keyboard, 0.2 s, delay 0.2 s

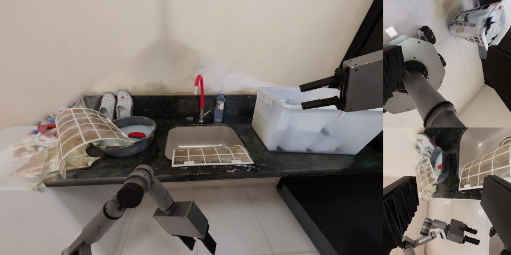R 362 117 402, -79 43 44, 51 86 8, 58. L 34 519 168, 54 81 -23, 75 -59 -29, 72. Base. Camera 477, 0 50 87, 100 -1 0

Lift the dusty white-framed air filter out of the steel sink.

B -6 -6 -1.1
